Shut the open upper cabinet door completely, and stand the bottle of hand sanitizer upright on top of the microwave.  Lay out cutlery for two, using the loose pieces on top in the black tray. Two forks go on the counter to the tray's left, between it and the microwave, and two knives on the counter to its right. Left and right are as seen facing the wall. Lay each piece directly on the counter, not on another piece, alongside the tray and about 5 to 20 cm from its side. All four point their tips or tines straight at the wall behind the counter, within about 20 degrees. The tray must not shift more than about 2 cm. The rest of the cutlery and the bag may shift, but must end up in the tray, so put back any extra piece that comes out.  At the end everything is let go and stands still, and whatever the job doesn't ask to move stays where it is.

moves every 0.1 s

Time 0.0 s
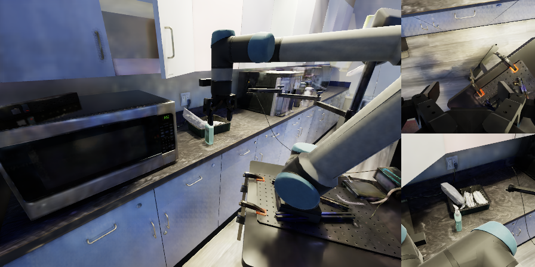C525 R520561398501600500584499555085

R497491511504498503460
R494482522508496505460
R489465543515492511460
R484451560521489516490
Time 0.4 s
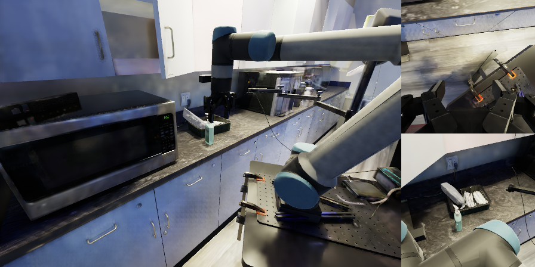C525 R518558402497600505582499557062

R481438575526487520460
R478430584529485524460
R477425589531485526460
R477422591531484527460
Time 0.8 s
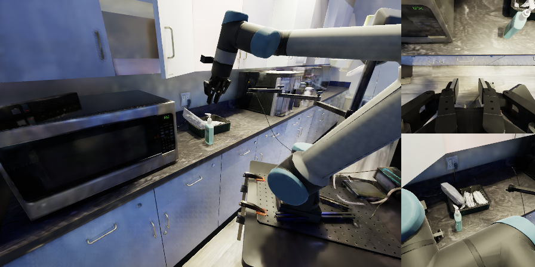C525 R512542422476594525574501567023

R477420592530484529469
R477419593530484530484
R474422590528485530495
R470425587526485529500
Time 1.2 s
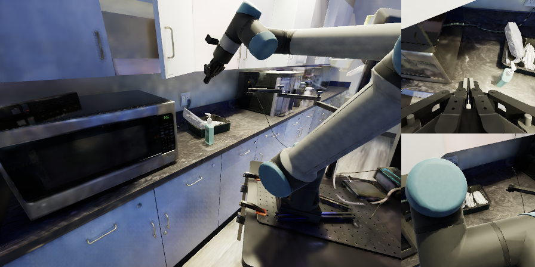C525 R506523444450576541565501576001

R459439574521488524500
R449452562516490518500
R445469545510494512500
R444483532506496507499
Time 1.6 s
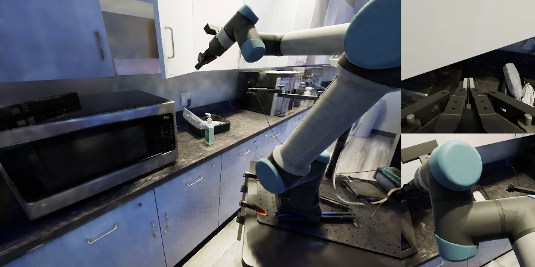C525 R495511460435560546558500582001

R449492521503498504499
R454497514
R459500510
R462501508
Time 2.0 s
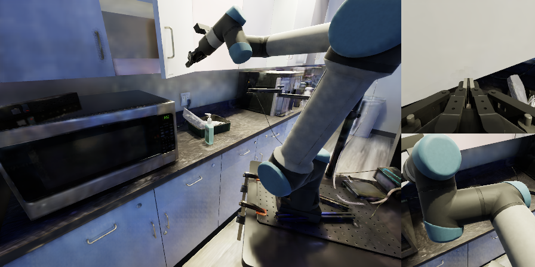C525 R483509464432557547557500582001

R463501508
R464501508
R458501513499503500499
R451501517499505500499
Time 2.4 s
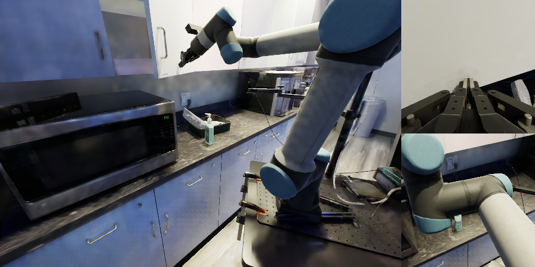C525 R474509466433557547557500582001

R445501522499508500499
R441502525500509500499
R438502526500510500499
R437502527500510500499
